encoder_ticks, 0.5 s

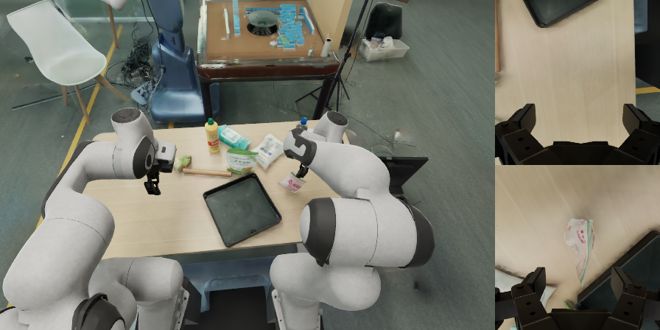R joints -5 -13 -3 -147 12 137 51, 441 -292 208, 8 14 -99, -92 39 -2, 64. L joints -1 -41 0 -154 0 113 46, 326 244 305, 0 0 -100, -100 3 0, 85. Camera -145 -38 1111, 56 -3 -83, -2 -100 2
1991,1901,2008,371,2182,3609,2627,64,2038,1579,2049,294,2046,3330,2573,85

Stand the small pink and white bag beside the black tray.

2006,1866,1891,315,2346,3620,2339,85,2038,1579,2049,294,2046,3330,2573,85
